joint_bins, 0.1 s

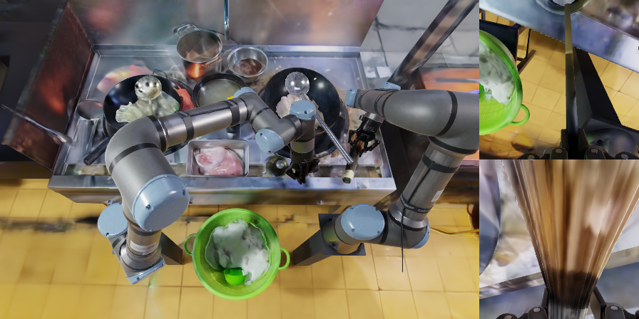R joints -97 -119 -109 -81 101 13, 369 -529 60, -58 27 -77, -42 -91 0, 42. L joints -144 -112 -89 -73 68 -77, 164 -225 237, -35 -15 -93, 40 -92 0, 12. Camera -220 12 1202, 43 -1 -90, 0 -100 1

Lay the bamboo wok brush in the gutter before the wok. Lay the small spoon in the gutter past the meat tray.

125 130 123 133 135 138 4 131 132 124 125 131 140 2
